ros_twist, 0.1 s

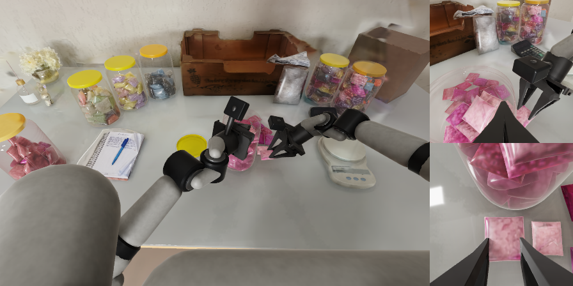R 528 -125 60, -2 64 -77, 100 0 -3, 30. L 492 -26 200, 76 -61 -23, -63 -78 0, 0. Base. Camera 65 60 586, 69 0 -72, 1 -100 0

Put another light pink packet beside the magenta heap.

right_twist: {linear: {x: -0.013, y: -0.005, z: -0.075}, angular: {x: -0.01, y: 0.04, z: -0.02}}
right_gripper: {position: 0.027}
left_twist: {linear: {x: -0.004, y: -0.002, z: 0.000}, angular: {x: 0.00, y: 0.00, z: 0.00}}
left_gripper: {position: 0.000}
cmd_vel: {linear: {x: 0.000, y: 0.000}, angular: {z: 0.00}}
